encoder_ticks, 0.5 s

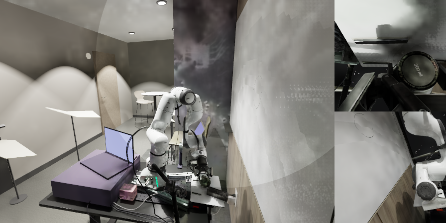R joints 33 20 4 -149 -58 116 166, 325 36 83, 15 -82 -56, 98 20 -3, 62. Camera 298 -993 798, -22 95 -22, 98 22 0
2420,2277,2097,356,1388,3364,3937,62

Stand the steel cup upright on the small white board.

2414,2277,2098,356,1404,3378,3932,88
